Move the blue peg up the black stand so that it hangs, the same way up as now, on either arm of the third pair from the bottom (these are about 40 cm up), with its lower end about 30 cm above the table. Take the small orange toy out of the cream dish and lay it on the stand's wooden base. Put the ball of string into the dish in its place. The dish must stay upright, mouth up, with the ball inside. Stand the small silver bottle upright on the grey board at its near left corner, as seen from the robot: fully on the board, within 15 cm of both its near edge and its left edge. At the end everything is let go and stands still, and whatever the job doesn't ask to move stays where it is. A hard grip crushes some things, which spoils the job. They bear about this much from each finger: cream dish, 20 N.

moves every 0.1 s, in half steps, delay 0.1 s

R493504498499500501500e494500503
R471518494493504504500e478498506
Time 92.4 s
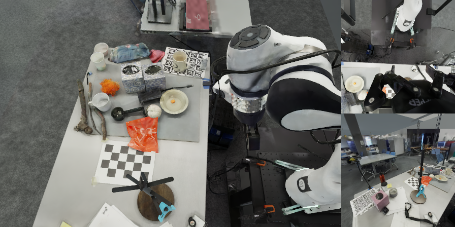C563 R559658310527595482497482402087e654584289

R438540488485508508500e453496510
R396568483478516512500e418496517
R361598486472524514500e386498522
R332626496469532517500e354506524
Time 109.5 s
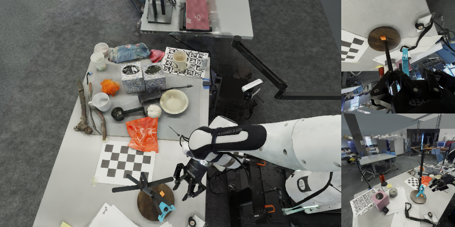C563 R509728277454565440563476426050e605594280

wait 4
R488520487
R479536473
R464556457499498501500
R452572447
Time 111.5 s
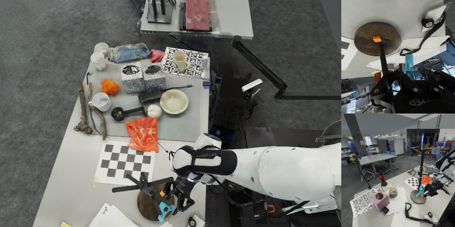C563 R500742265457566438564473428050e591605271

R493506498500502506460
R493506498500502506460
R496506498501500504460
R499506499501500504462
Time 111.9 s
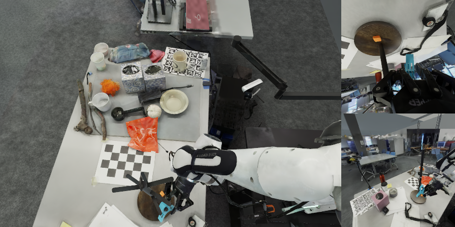C563 R499742265456565438563474427033e590605271

R497502500500500503472
R500500500501500501477
R500500500500500500477
R500500500500500500477
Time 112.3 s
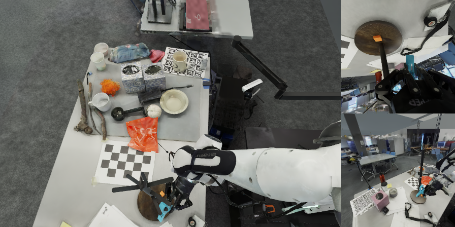C563 R499743265455565438564475427023e590606271

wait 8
R503494503500494497490
R505486506499490493490
R507480507499490493490
R505476509497494494490
R513472496497498494490
R525466486496500496490
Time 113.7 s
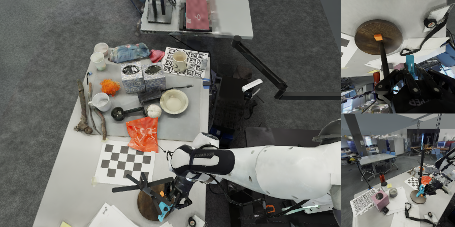C563 R499742265458565437567475430023e590605272

R535460474496500496490
R544456465497500494490
R552454462497500494490
R554456462499502493490
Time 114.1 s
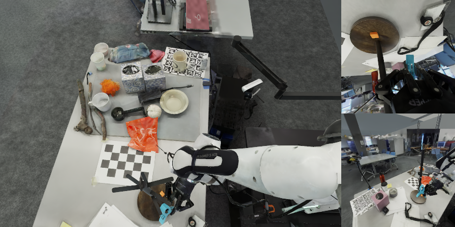C563 R501740262459564436568474431023e592604272

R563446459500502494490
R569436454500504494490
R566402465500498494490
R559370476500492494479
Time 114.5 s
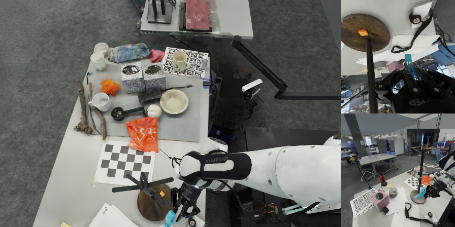C563 R506735256460564435569474432017e599598273

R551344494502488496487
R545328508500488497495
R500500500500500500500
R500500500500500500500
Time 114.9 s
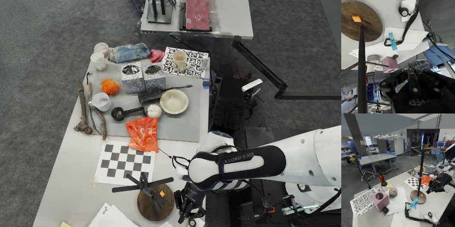C563 R509716254465565432574474437000e612591279

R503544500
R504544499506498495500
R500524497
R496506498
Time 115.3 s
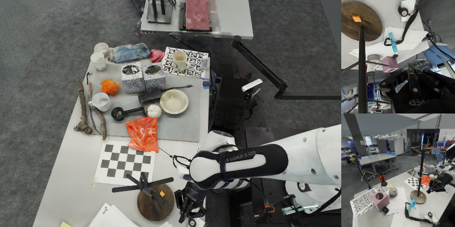C563 R510718254465565433573474437000e612590279

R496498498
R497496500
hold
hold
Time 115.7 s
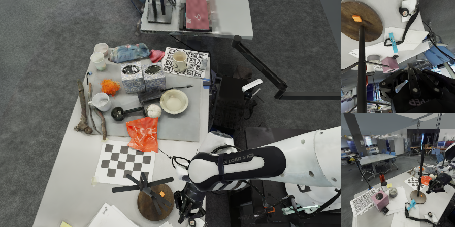C563 R509718253466566433574475437000e611591278

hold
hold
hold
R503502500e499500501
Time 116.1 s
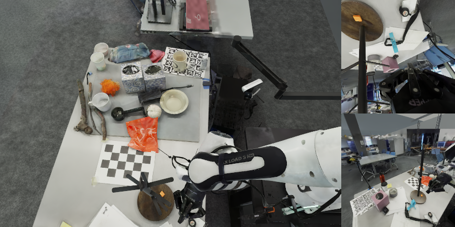C563 R509718254465566433574475437000e612591278

R506504500e500500503
R506504500e501500504
R506504500e501500504
R506502500
R506502500
R506502500
R506502500
R504500502
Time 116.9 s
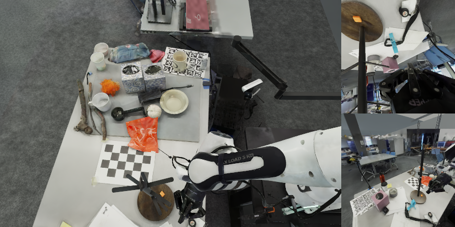C563 R510719254466566433573474437000e611591278

hold
hold
hold
hold
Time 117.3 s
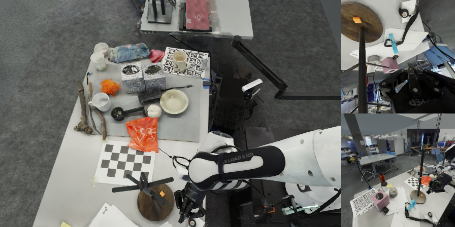C563 R510719254466566433573474437000e611591278

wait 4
R509514498501500504540
R517534495500500508540
R526568493501500516540
R529600493502498523538
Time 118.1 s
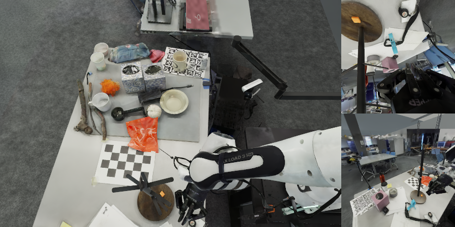C563 R511721253464564433574476437016e610591278

R513630499503498527530
R496648504503498530522
R471646510504498529513
R454638515504498526505
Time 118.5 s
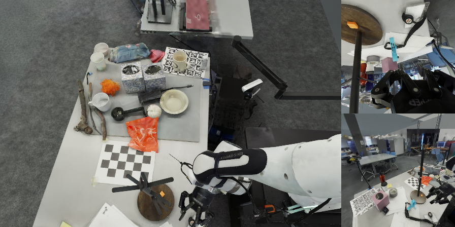C563 R515735252455558432576485437048e602596274

R438616515506496522500
R433598515505496520500
R440578511503496516500
R449564509502498511500e441574464
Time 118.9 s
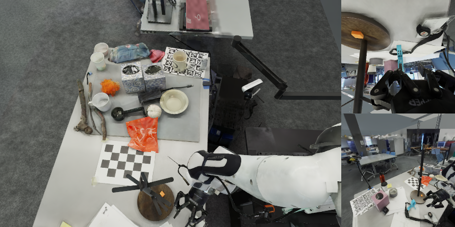C563 R509749253449554433577495437050e589607269

R463546507502498509500e461556468
R474532504503498506500
R484524503
R489518502
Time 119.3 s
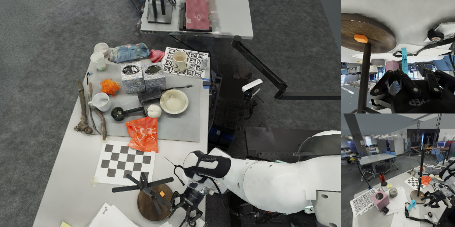C563 R505754254447551433577497437050e583613267

R491514502
R493514504
R494516503
R496514501
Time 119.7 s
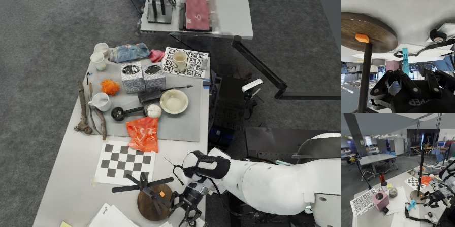C563 R504754254447551433578498437050e583614266

R497510500
R499504501
hold
R500496500
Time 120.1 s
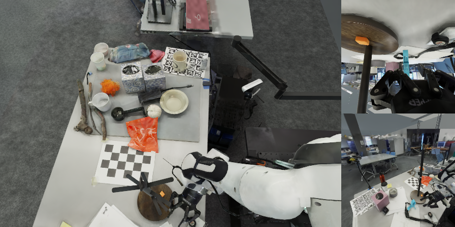C563 R504756254447552433578499438050e582616265

R500494500
R501494499
R501496499
R501496499
R501496499
R501496499
R501496499
R488506484
R478518469
R464534451
R456550440e479556449
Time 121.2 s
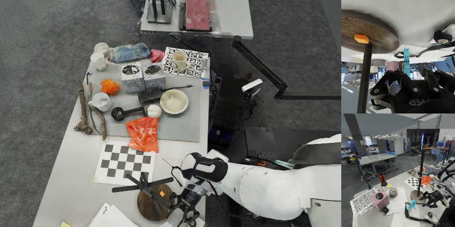C563 R502756252446550433578499437050e581617264

R456562443e476566441
R459568445505498493500
R467562460505498493500
R470552476505500493500
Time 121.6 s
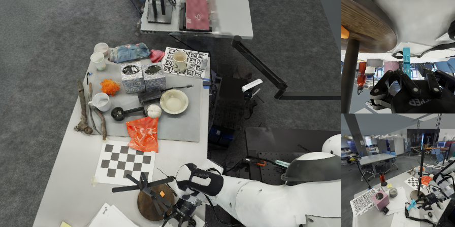C563 R497760243446549432578500438050e580622258

R475542490505502493500e491544463
R482534498503504492500e495536464
R486530499503504492500
R490528495502502493500
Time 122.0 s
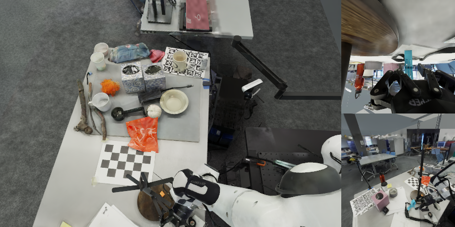C563 R494763241446550432578500438050e579627254

R492524497503502494500
R493522501e498522480
R496520504503502494500
R497518503502500493500
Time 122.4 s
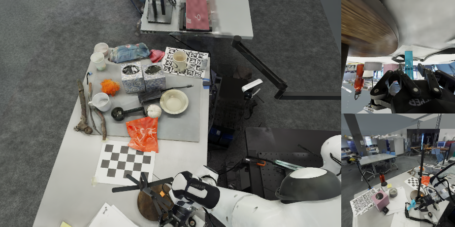C563 R493764240446550432578500438050e579628252

R499518501500500494460
R499518501500500494460
R499518501502500496460
R500514500502500496462
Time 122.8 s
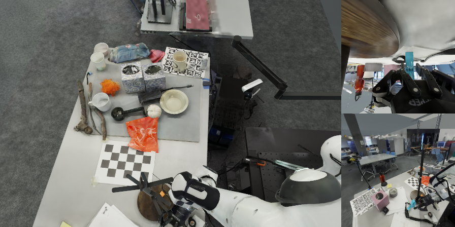C563 R493765240446551433578499437033e579629251

R500508500500500497471
R500502500501500499477
R500502500500500500477
R501502501500500500477
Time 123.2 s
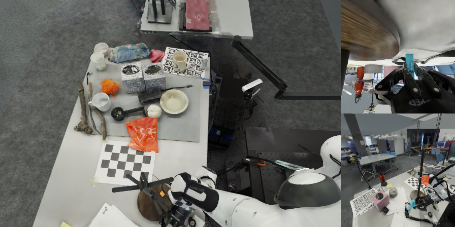C563 R493767240447552433578498437024e579630251

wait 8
R512480495
R525458489
R550418490500500497490
R576380491499500496490
R599344505498502491490e612342528
R614320519498506489490e636318558
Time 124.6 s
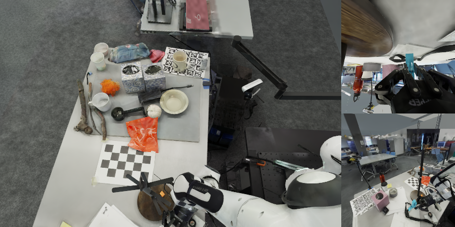C563 R497761240448553433578498438024e583624251

R612308528495508486490
R606304528494508484490
R585300528491508484490
R565300527489508485490
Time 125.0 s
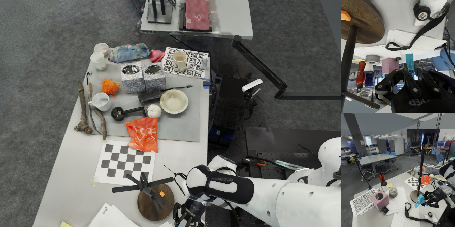C563 R508739245451558435577493436024e599603258

R548302527488508487490
R540306526486506488490
R536310524486506488490
R533312524486506488490
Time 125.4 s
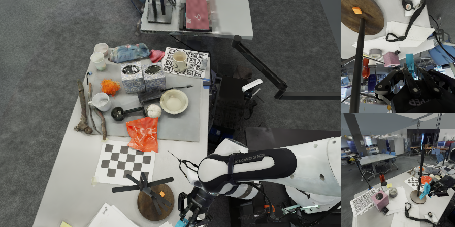C563 R511715251454561436573485434024e618589278

R531322523488506489490
R530330524489506491490
R517362528489506494490
R506392530492504494490
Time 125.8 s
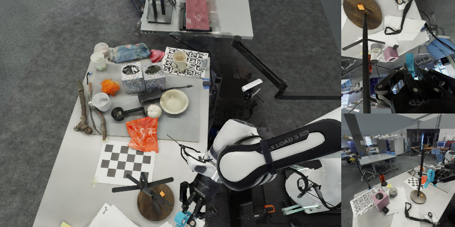C563 R512691256457563435570478432024e635585296

R496440528494502497490
R488474519
R491492505
R496498498
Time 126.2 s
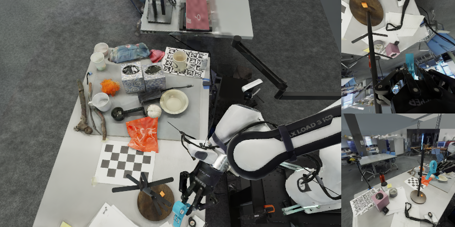C563 R511682261456562435568476431024e642585302

R497498497
R499494496
R502490496
R502490496
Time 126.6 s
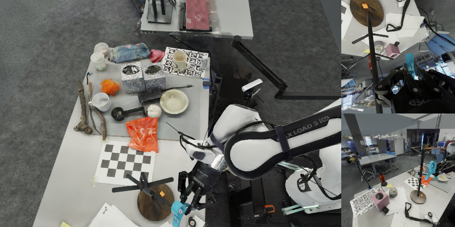C563 R510682261457562435568475431024e641585301

R501492499
R503496500
hold
hold
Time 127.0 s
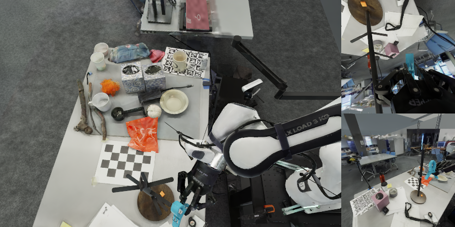C563 R510682261457562434569474432024e641585301

hold
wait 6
R499500496499496501490
R496500496498492504490
R493502495497490506490
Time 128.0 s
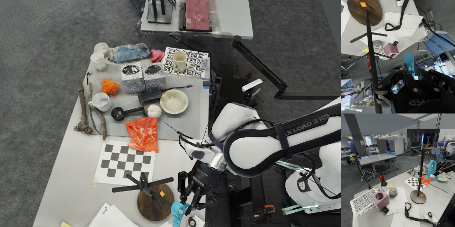C563 R510682260458562433569474433024e641585301

R487504498500488508490
R485506498501492507490
R483508496503494506490
R483508493503496506490
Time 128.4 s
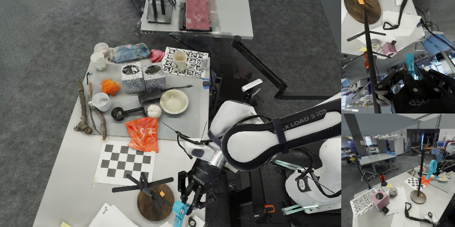C563 R511681261460560430572473436024e640585301

R485508495503496506490
R485508495
R486506496
R487506498
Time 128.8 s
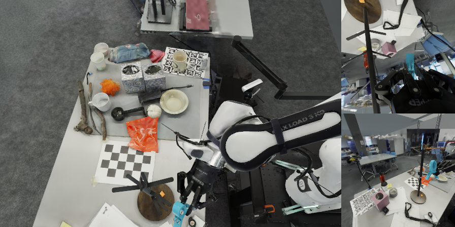C563 R510681260460560430573475437024e639585300

R490504498
R494502500
R497500500
hold
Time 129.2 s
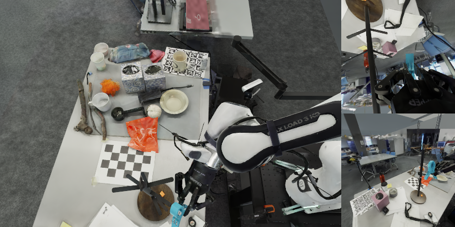C563 R509682260460560431574476437024e638585299

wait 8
R497502503
R493506507
R485510511
R479514513
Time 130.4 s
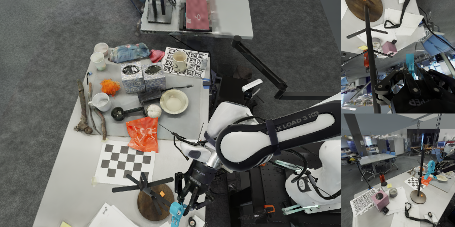C563 R508682260460559430574476437023e637585299

R472520517
R465526521
R461530522
R458532525
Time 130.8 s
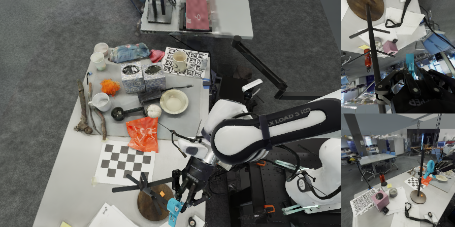C563 R506683263459558429574475437023e634585297

R464534519
R471536515
R480532507
R487530504
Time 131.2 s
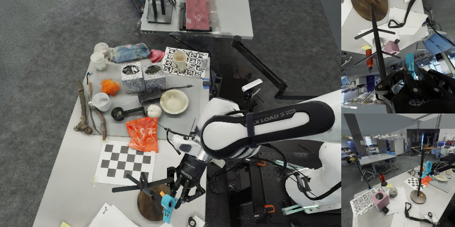C563 R502686265459558429574475437023e628585292

R491524502
R493520504
R494516503
R494514503
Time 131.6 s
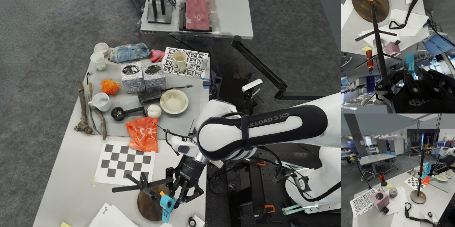C563 R502688265460558430574476437023e626586290

R494512503
R494510503
R494510503
R494510503
R496510501
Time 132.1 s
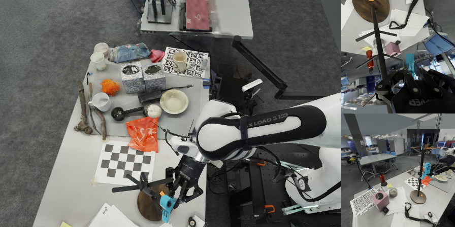C563 R501689265459559430574476437023e625586290

R496508501
R499504501
hold
hold
